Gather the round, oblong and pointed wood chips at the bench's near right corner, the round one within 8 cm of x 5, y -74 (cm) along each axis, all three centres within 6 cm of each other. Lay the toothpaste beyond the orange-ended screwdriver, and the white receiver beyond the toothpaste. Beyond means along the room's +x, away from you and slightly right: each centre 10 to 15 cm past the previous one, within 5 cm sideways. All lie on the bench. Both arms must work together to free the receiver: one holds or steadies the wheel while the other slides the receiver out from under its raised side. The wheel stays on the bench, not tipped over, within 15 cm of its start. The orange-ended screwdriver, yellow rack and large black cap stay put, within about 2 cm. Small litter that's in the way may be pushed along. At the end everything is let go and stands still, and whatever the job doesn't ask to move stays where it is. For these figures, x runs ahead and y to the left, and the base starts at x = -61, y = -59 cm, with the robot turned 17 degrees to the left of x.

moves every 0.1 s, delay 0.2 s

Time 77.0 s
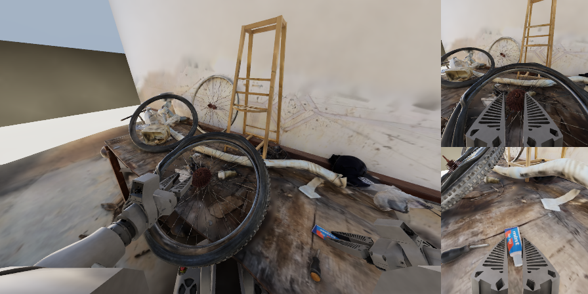C530 R606638316463572559588507546040e601563190 L461588347525526593597500474050e426569183 E500530

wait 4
R501500499499501500527 L501501502
R501500499499501500527 L502502504
R500498500500500500515 L502505506
R500496501 L501506507500500501500
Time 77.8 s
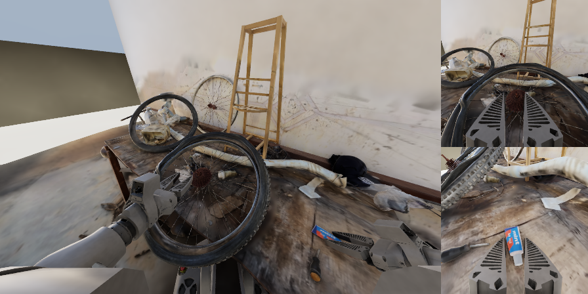C530 R606638316464572559589507546057e601563190 L462588348525525593597500474050e426569184 E500530

R495487507501499501500 L501506508
R490480512502498502500 L502506509
R483483520503497503500 L502507509500501501500e491509513
R479486527504497503500 L502506509e490508513
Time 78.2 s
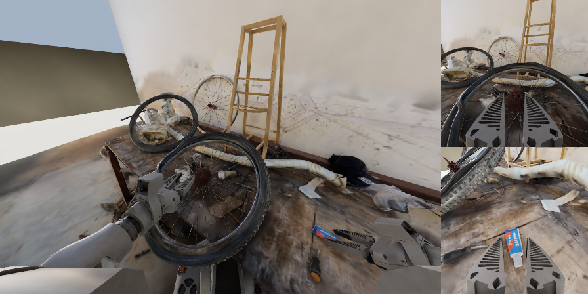C530 R605635317463572559588507546065e602563191 L463589350525525593597500474050e425573187 E500530

R479489527504497503500 L503505508
R479491527505496504500 L504505508
R477493530505496505500 L503506509
R477492532506495505500 L502507510
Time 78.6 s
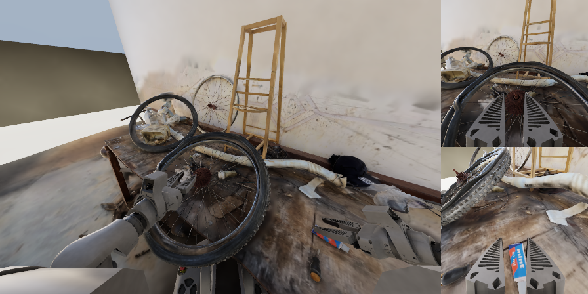C530 R597631326457567561586509551065e605567196 L464591353526525593596501473050e422576191 E500530

R487494522504497502500 L500505507
R486494522505497503500 L501505507
R479496527506496505500 L502506509500501501500
R477494532507495505500 L502507511
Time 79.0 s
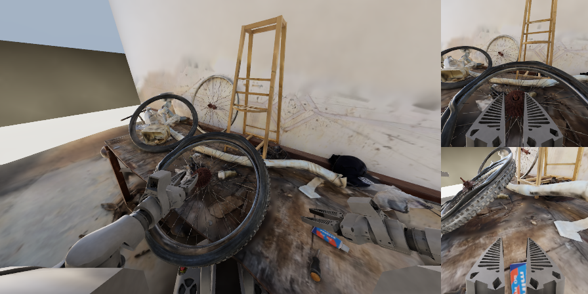C530 R589630335450561562582511556065e607571202 L465593356526525593596500473050e422580195 E500530

R487494521505497503500 L502505507
R487494522505496504500 L502505507
R479497526506495505500 L502506509
R478494533508495505500 L502507511500501500500
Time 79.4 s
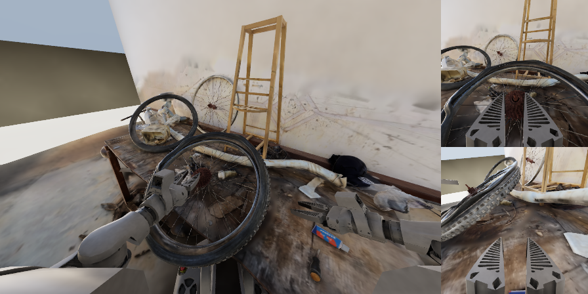C530 R582630343443554562578512561065e607577209 L467595360527525593596501472050e421582199 E500530

R488494522505497503500 L501504507e494504510
R488494522505496503500 L502503506
R480497527507495505500 L502504508
R479496533508495506500 L503505509
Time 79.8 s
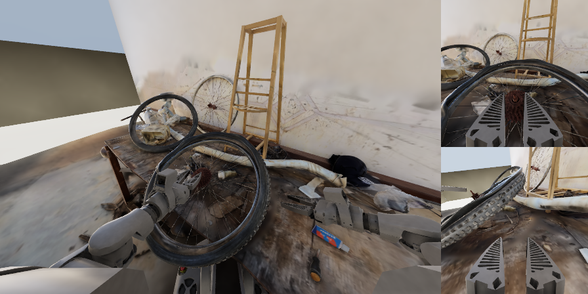C530 R574630352436545562574513567065e607582217 L467597363528526593596501471050e420585203 E500530

R489494523506497503500 L501503506
R489494523506497503500 L500503506
R481498526506495505500 L501505507
R479496533507495505500 L501505508
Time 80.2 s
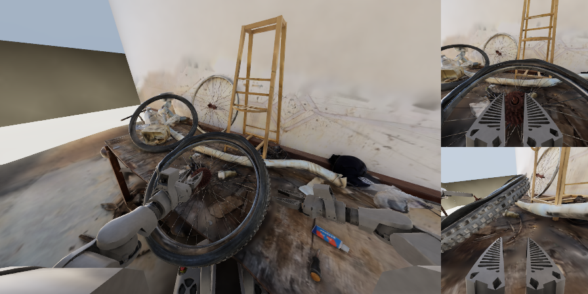C530 R566630360429536561568513572065e605587227 L469598365528525593596500471050e419586206 E500530

R489493524506497503500 L500503505
R489493523506497503500 L500503504
R481498526506496504500 L500504505499500501500
R478496533507496505500 L500505507
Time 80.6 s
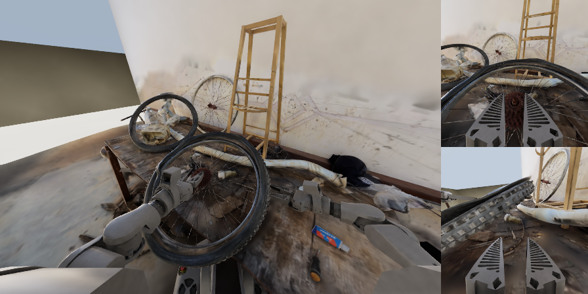C530 R558631368423527558563512577065e602592238 L469599367528525593596500471050e419588208 E500530

R488494524505498503500 L500503505
R488494524505498503500 L500503503
R480499526505496504500 L500503504
R479497530505497504500 L500503504
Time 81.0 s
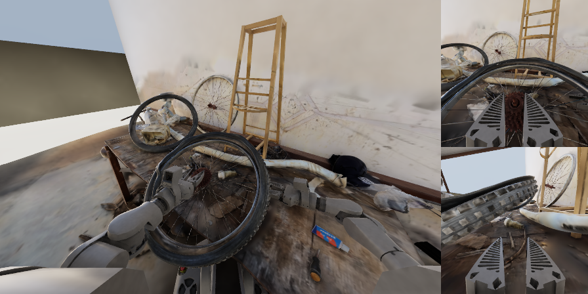C530 R550632377419520556558510581065e597596249 L470600369528526592596501470050e419589211 E500530

R488493523504498503500e495499527 L500503503
R489495518503499502500e498498521 L499503502
R491497518503499501500 L499502502
R489497516503499502500 L499502502
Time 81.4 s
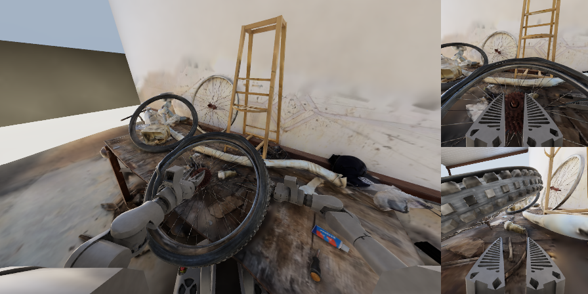C530 R542633384416513552554509584065e591598261 L470600370529526592595501470050e419590212 E500530

R491497513503499502500 L499502502
R492497511 L499503502
R494497510e502497510 L499503501
R495497508e504496508 L498502501
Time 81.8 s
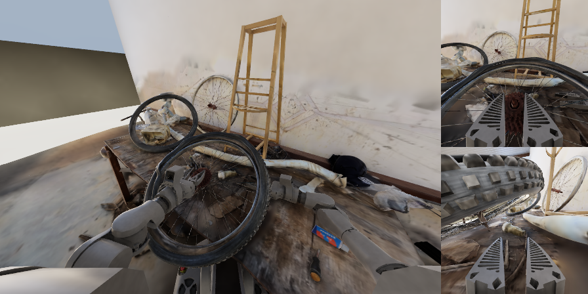C530 R538634389415510552552508585065e588598268 L471600371529526592595501470050e419590213 E500530

R501496508502500500500 L498501501
R499497507 L499501501
R496497507 L499501501
R496497506
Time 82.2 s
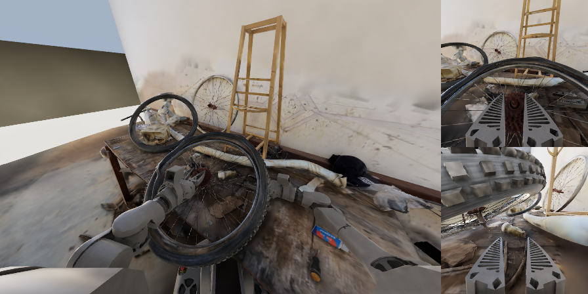C530 R537634391415509551552507585065e588597270 L470601371528526592596501470050e419590213 E500530

R497497506501499501500
R499497505e504497506
R499496504e506497502
R505496505
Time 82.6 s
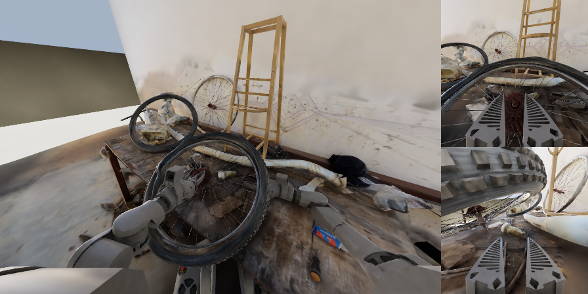C530 R534635392414508550551508586065e587597273 L470601371528526592596501471050e419590213 E500530

R503496504
R502496503
R501496503
R501497502
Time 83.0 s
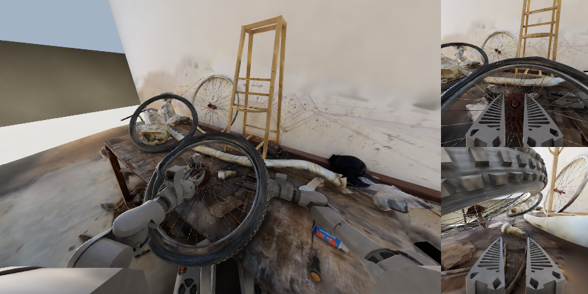C530 R535634392414508550551507586065e588596273 L470601371528526592596501471050e419590213 E500530

R500498502
hold
hold
hold
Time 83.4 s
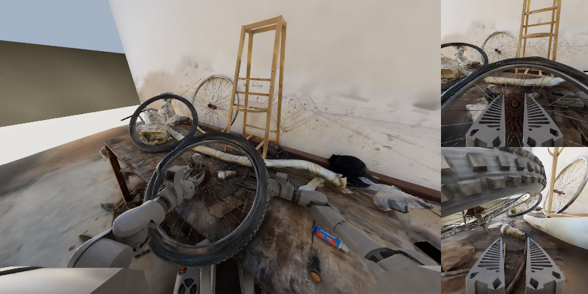C530 R535634393414508550551507586065e588596274 L470601371528526592596501471050e419590213 E500530

hold
R497500502500500500540 L500500501500501500460
R493501504500500500540 L500500501500501500460
R491502504500500500532 L501500500500501500470
R491503504499500499515 L500500500500500500488
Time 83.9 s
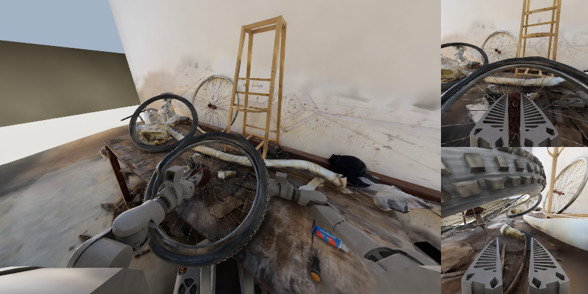C530 R534633393414507551551507586093e588596274 L470601371528526592595501470020e419590213 E500530

R491503503499500499507 L500500500500500500489
R490502503 L500500500500500500489
R490502503 L498500497
R490502504 L496501495
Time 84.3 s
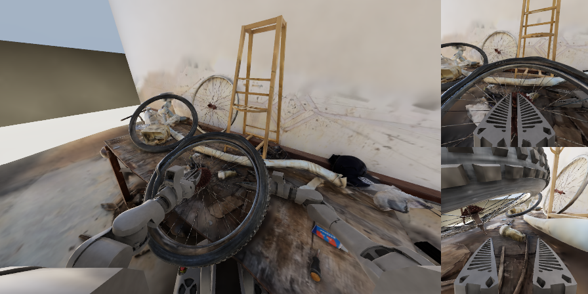C530 R531634395414508551552507585116e586597275 L470601371529526592595501470011e419590213 E500530

R490503504 L494501492
R491504505e501498504 L492502490
R492503505e502498505 L491502489
R496500507 L491502489
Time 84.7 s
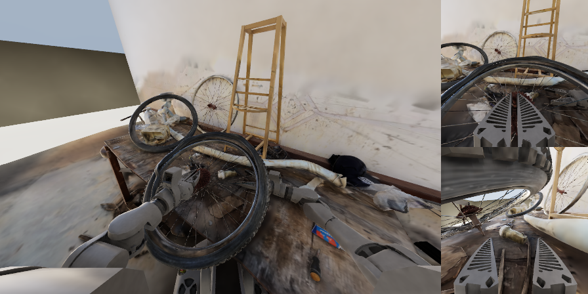C530 R526634396414508551551507586116e585597276 L469601369529526592595501470012e419589210 E500530

R494501506 L492502491
R492502505 L494501492
R488502507 L496501495
R484502509 L498501498
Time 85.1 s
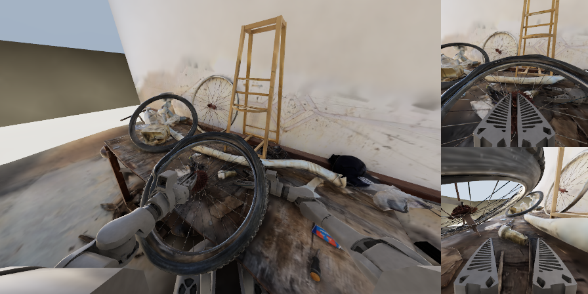C530 R524635399414508551551507585116e584596278 L466602365529526592595501470012e418585205 E500530

R482503511499500498500
R483503511
R483503510499500498500
R484505509498500497500
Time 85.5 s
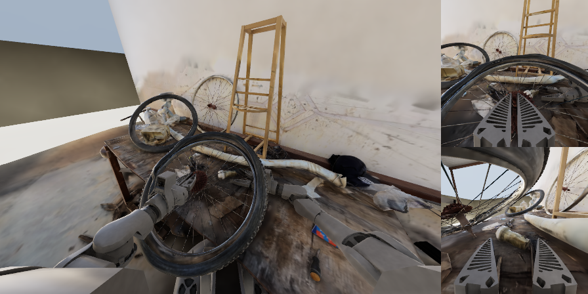C530 R518636402415510551552507585116e581596281 L465602365529526592595501470012e418585204 E500530

R489503505
R491503504
R491504504499499498500
R492504505
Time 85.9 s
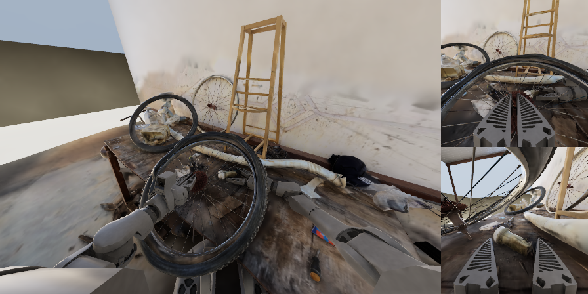C530 R513637406415513551552507585116e579595283 L465602365529526592595501470012e418584204 E500530

R494503503
R495503502
R495503502499500499500
R495503502
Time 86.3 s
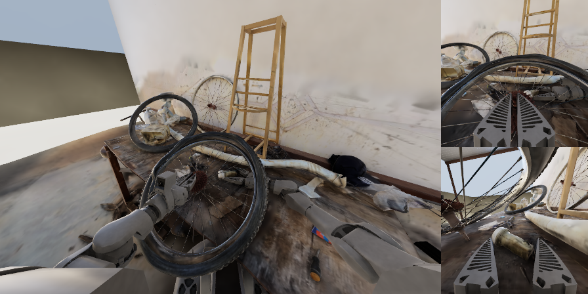C530 R510637407415514550552507585116e577595285 L465602365529526592595501470012e418584204 E500530

R495503501
R496503501
R497504501
R498503501
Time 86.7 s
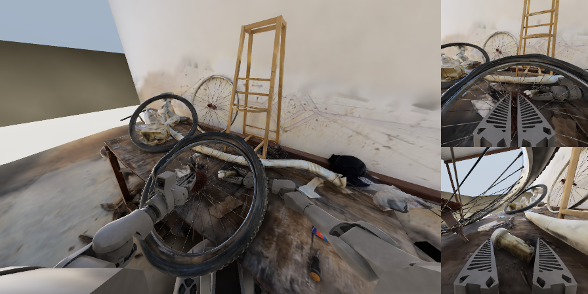C530 R508637408415515550552507585116e576595286 L465602365529526592595501470012e418584204 E500530

R498503500
R499503499
R499503498
R500503498
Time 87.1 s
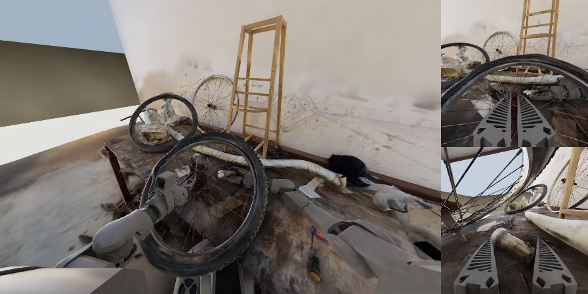C530 R507638409415515551552507585116e576594286 L465602365529526592595501470012e418584204 E500530

R500504498
R500503498
R500503499
R500502499
R500502499
R500502499
R500502499
R500502499
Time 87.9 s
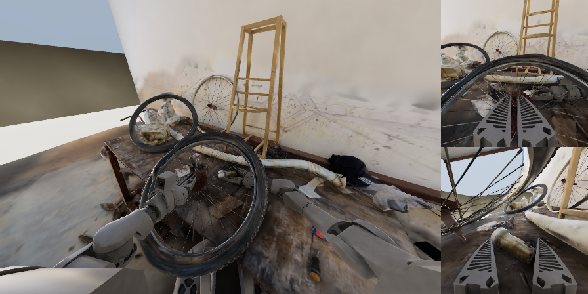C530 R507638409415515551552507585116e576594286 L465602365529526592595501470012e418584204 E500530

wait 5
R500502499500500499492
R500502499500500499492
R500501500499500500484
R500501500499500500484
R500501500500500500484
R500500500500500500484
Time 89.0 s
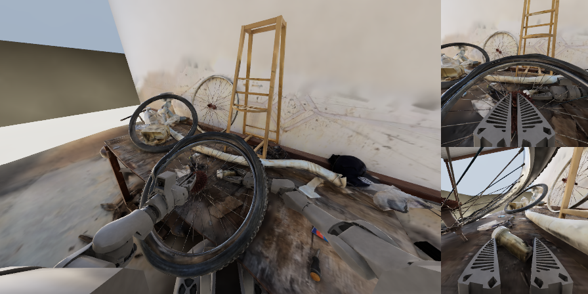C530 R507638409415515550552507585096e576594286 L465602365529526592595501470012e418584204 E500530

R500500500500500500484
R500501500500500500484
R500501500500500500484
R500501500499500499484
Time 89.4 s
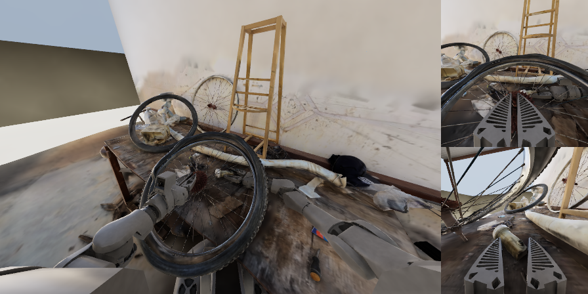C530 R507638409415515550552507585068e576594286 L465602365529526592595501470012e418584204 E500530

R500501500499500499484
R500501500500500500484
R500500500500500500484
R500500501500500500484
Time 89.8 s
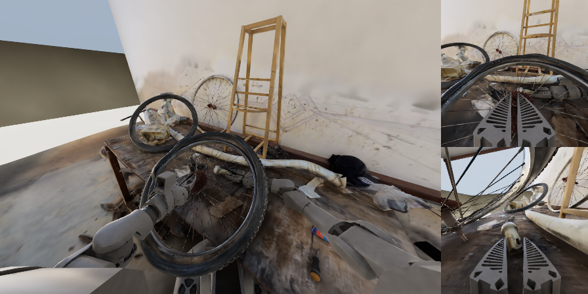C530 R507638408415516550552507585042e576594286 L465602365529526592595501470012e418584204 E500530

R500500501500500500484
R500500501500500500492
R500500501500500500492
R500500501499500500492
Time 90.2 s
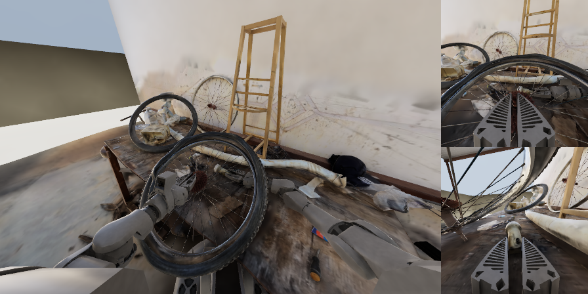C530 R507638408415515550552506585037e576594286 L465602365529526592595501470012e418584204 E500530

hold
hold
hold
hold
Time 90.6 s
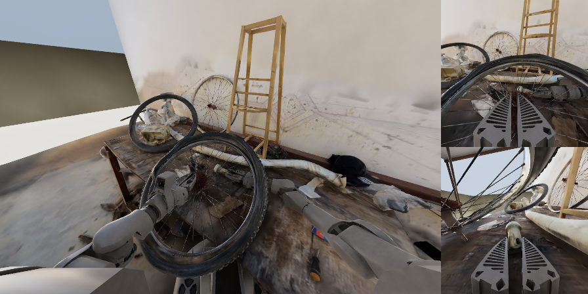C530 R507638408415515550551507586037e576594286 L465602365529526592595501470012e418584204 E500530

R502499499500501500490
R505497498501501501490
R512496494502500503490
R518494491502500504490
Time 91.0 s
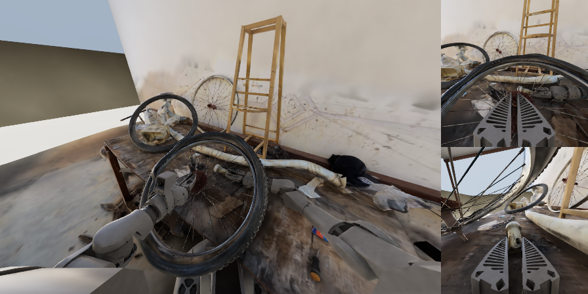C530 R507638408415515550552507585037e576595286 L465602365529526592595501470012e418584204 E500530

R524494487502501503490
R529495483502501502490
R531496481
R532496481
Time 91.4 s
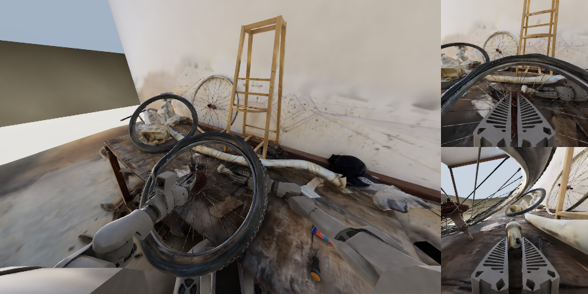C530 R515636404414510551552507585037e579595282 L465602365529526592595501470012e418584204 E500530

R530495483
R529493483
R530491482
R531492480
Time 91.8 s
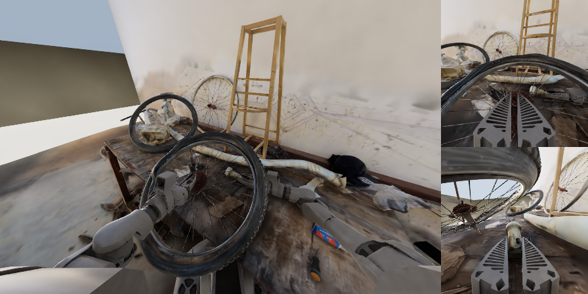C530 R527636396414510551552507585037e587596275 L465602365529526592595501470012e418584204 E500530

R520494487
R520494487500501500490
R526489484500503501490
R530492480500504500490
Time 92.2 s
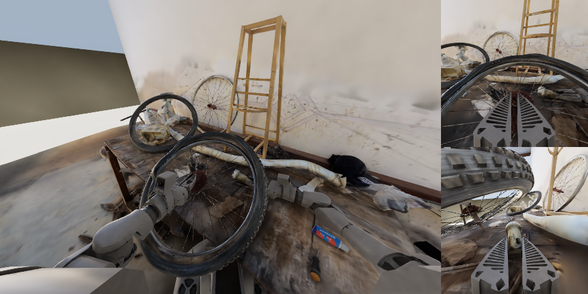C530 R538634390415510551552507585037e593595268 L465602365529526592595501470012e418584204 E500530

R518497486
R518496486500503500490
R525490484500505500490
R529492479500505499490
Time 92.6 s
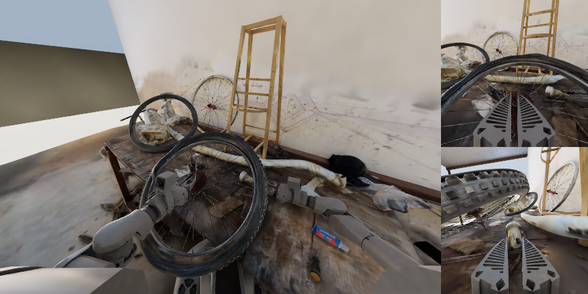C530 R548633383417510555556508583037e599594259 L465602365529526592595501470012e418584204 E500530

R517496485
R517495486499504500490
R524490484500506500490
R527494477499506499490
